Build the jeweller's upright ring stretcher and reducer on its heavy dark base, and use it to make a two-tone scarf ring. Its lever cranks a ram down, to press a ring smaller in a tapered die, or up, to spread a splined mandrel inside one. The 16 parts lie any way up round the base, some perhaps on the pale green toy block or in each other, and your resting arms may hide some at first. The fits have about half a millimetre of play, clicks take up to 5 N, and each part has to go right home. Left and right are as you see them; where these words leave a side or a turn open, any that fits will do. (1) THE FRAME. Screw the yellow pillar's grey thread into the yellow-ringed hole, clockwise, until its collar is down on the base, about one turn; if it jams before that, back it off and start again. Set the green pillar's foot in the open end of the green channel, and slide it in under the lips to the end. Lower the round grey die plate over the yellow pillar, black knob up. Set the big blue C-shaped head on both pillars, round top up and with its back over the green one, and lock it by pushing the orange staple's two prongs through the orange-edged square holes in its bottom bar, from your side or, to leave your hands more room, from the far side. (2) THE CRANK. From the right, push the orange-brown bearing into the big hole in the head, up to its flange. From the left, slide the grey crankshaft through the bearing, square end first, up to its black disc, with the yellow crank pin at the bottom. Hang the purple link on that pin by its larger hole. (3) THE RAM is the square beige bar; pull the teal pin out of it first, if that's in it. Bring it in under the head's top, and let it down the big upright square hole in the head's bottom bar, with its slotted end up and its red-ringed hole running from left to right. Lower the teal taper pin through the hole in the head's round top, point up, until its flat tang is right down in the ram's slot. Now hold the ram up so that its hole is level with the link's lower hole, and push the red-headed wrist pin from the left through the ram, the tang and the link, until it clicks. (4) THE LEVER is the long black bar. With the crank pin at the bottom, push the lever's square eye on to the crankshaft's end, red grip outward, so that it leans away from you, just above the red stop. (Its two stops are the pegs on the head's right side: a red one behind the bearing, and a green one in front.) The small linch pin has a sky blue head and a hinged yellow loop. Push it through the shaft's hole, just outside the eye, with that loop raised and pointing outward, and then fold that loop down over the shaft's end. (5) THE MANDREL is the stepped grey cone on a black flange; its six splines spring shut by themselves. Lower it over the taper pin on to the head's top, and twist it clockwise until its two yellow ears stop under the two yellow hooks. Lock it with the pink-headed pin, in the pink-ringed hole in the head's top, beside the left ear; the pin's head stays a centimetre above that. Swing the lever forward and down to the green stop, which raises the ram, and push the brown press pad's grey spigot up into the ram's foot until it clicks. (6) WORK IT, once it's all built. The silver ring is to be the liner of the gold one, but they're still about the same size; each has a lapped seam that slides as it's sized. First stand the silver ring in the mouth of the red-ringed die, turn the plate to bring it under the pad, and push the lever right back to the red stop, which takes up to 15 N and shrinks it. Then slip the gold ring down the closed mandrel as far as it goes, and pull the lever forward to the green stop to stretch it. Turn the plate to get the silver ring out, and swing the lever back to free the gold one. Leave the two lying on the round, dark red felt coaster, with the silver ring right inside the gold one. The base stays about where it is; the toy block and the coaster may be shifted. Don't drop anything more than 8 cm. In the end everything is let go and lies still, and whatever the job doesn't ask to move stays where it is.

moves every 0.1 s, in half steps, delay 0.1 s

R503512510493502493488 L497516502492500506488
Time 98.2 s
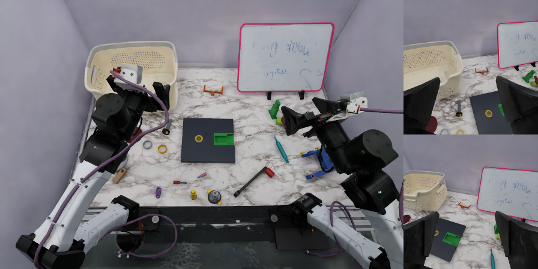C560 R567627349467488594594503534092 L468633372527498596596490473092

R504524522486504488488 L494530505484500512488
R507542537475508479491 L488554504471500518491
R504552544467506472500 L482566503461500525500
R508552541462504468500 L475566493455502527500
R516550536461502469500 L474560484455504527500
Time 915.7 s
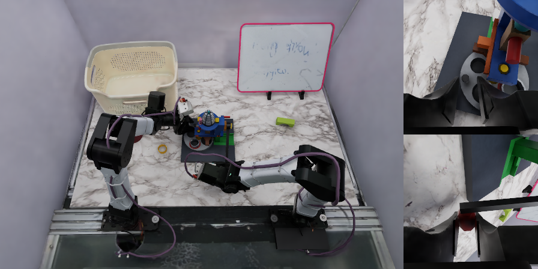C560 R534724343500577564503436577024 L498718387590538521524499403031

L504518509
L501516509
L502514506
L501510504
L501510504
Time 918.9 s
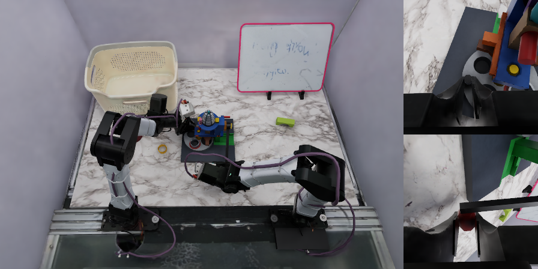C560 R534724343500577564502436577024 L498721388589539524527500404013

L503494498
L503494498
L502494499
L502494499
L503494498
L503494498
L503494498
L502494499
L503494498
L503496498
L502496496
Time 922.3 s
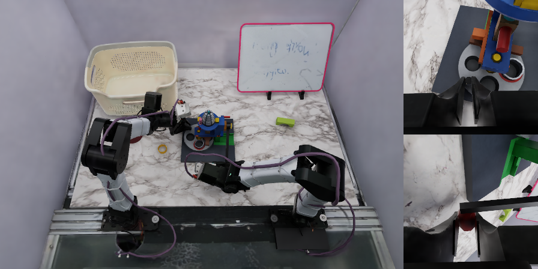C560 R534724343500577564502436577024 L493715384588543522523503403012

L483540483488492511500
L484540484488492511500
L483540487488492511500
L485540486488492511500
L485536489490492510500
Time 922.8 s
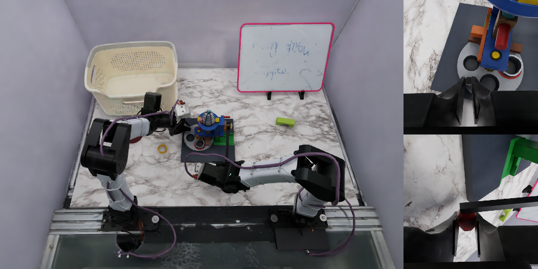C560 R534724343500577564502436577024 L492717383587544522524502403012

L489528491491494509500
L491524494492496506500
L492522496494496505500
L492522496494496505500
L492520496494496505500
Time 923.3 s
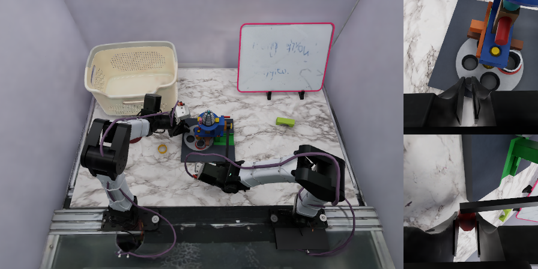C560 R534724343500577564502436577024 L492718383586545523525502403012

L495518496494496505500
L498514497495498503500
L499510498
L502504499
hold
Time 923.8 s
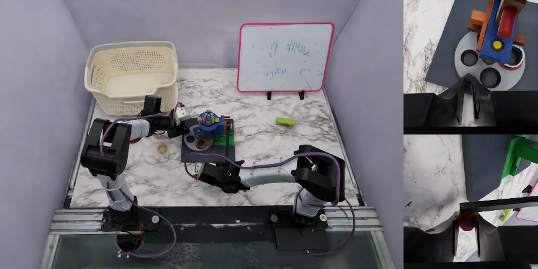C560 R534724343500577564502436577024 L490720382584549524527500404012

L506498501
L506496501
L504494502
L504492502
L506492501
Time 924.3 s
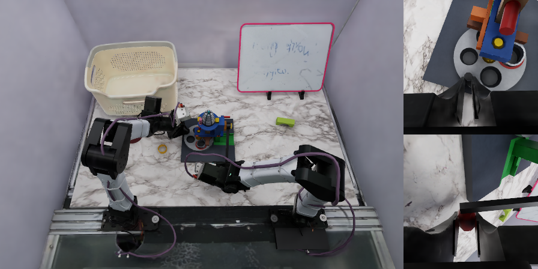C560 R534724343500577564502436577024 L490721382584549524527499404012

L504492502
L504492502
L503494490500502500500
L503494480500502503500
L500494473499496506500
L500494466499488508500
L501494460499482508500
L503494463497478507500
L508492470500476503500
L508492477501474502500
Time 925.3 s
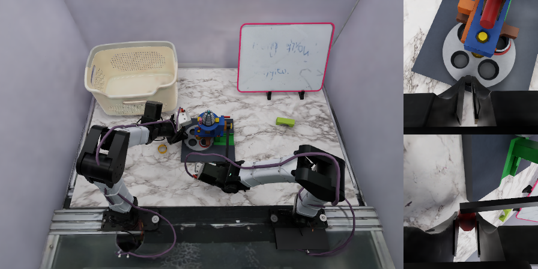C560 R534725343500577564502436577024 L490721375580553528534498406012

L508492480503472500500
L508492484503472500500
L504492495503476500500
L502492499503476500500
L501492502504476499500
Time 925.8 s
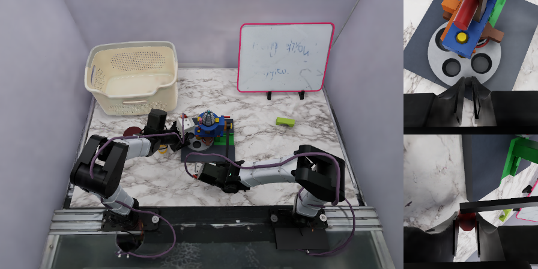C560 R534725343500577564502436577024 L492721369577554535543497410012

L502492499506476501500
L505492497504478499500
L506492498506478501500
L506492498504478499500
L501490502504482499500
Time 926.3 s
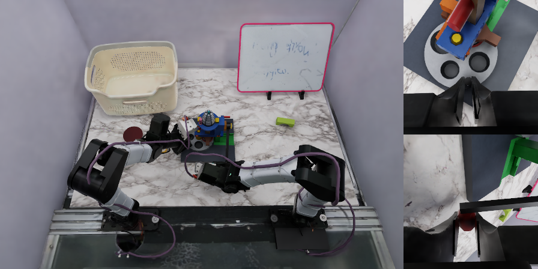C560 R534725343500577564502436577024 L494721367573554542551498414012

L498490504504486499500
L494492509506488501500
L494492509506490501500
L494490509506490501500
L494492509506490501500
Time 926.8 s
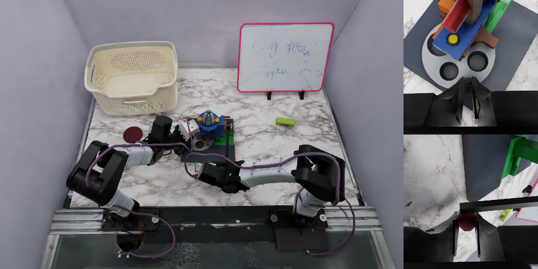C560 R534725343500577564502436577024 L495721367572554544553498415012

L494492509504492499500
L494492509504494499500
L496492508
L496492508
L497492507
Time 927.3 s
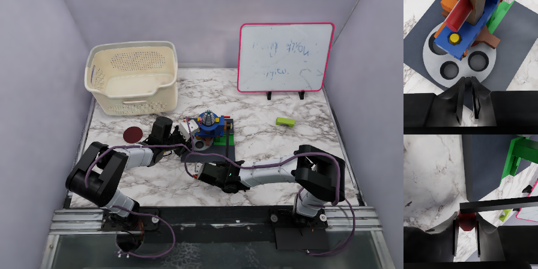C560 R534725343500577564502436577024 L494721367571554546556498417012

L499492508
L502492506
L502492506
L502492506
L502492506
L502492506
L502492506
L502492506
L503492505
L503494505
L503494505
L499494508
L494492512
L489492515503504500500
L491492514
L493494515
L498494511
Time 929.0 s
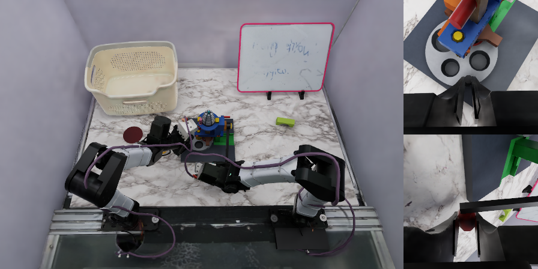C560 R534725343500577564502436577024 L493721367571554545555498416012

L498494511
L498494511
L498494511
L498494511
L500496510
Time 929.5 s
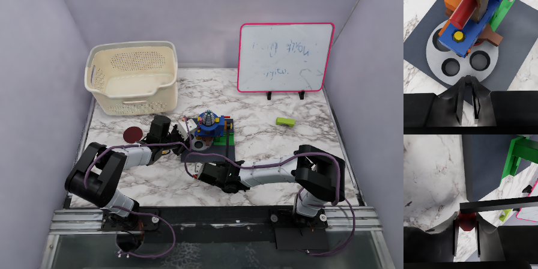C560 R534725343500577564502436577024 L493721368571554545554499416012

L501496509
L502496506
L503498505
L503498505
L503498505
L503498505
L502498503
L502500503
L502498503
L502498503
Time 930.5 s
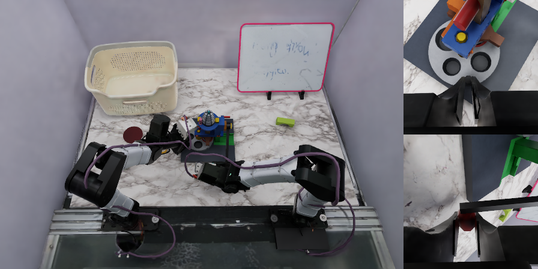C560 R534725343500577564502436577024 L493720368571554545554499416012

hold
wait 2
L505500497
L510500493502496499500
L513500491
L509500491
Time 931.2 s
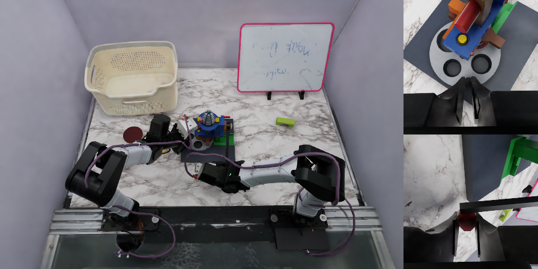C560 R534725343500577564502436577024 L493720369571553547555501416012

L503504488
L500508486
L498510484494498499500
L497512482493498500500
L497512482493500500500
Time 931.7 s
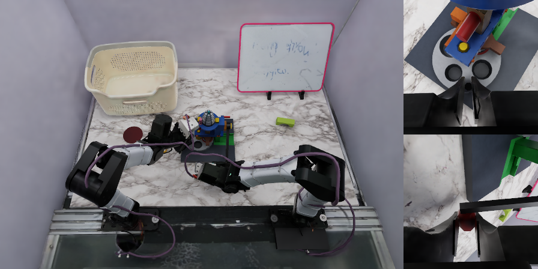C560 R534725343500577564502436577024 L494719370571552549556501417012

L497512482493500500500
L496512484494500502500
L496512484494502502500
L497512485494502502500
L495512486494502502500
